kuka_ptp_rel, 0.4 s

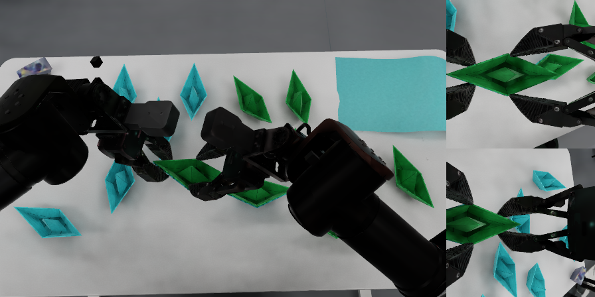R joints -35 -24 44 -117 -4 68 49, 427 60 140, 15 67 -73, 98 -22 0, 55. L joints -56 47 -62 -106 0 38 -77, 441 120 126, -8 -38 -92, -98 20 0, 23. Camera 152 1 857, 42 1 -91, 1 -100 0

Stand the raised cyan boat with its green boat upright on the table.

R: PTP_REL {A1 1.24, A2 0.33, A3 -0.14, A4 1.57, A5 0.04, A6 -2.77, A7 -0.76}
R: GRIP(77.4)
L: GRIP(18.9)
